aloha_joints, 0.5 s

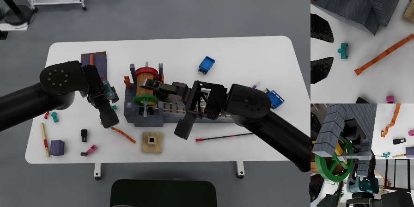R joints -43 -42 58 -100 46 -22 18, 482 62 197, 36 85 -38, 1 40 91, 64. L joints -83 51 -100 -101 -27 -8 -70, 472 215 90, 17 8 -98, -42 91 0, 31. Camera 146 -4 860, 39 4 -92, 2 -100 -4
[-1.443, 0.886, -1.740, -1.760, -0.465, -0.148, -1.221, 0.33, -0.753, -0.729, 1.008, -1.748, 0.808, -0.387, 0.310, 0.68]

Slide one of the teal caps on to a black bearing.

[-1.443, 0.886, -1.740, -1.760, -0.465, -0.148, -1.221, 0.34, -0.735, -0.711, 1.021, -1.689, 0.846, -0.402, 0.222, 0.25]
